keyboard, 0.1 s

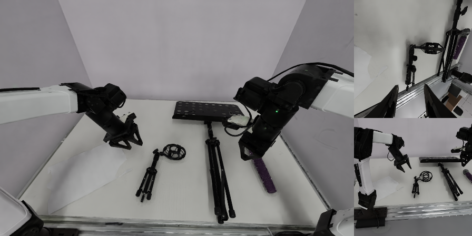R 227 383 285, -6 100 7, -72 0 -69, 47. L -151 445 360, 48 88 0, 88 -48 -4, 51. Camera 591, 1 66 75, 100 -2 0

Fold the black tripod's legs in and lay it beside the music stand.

L> d1
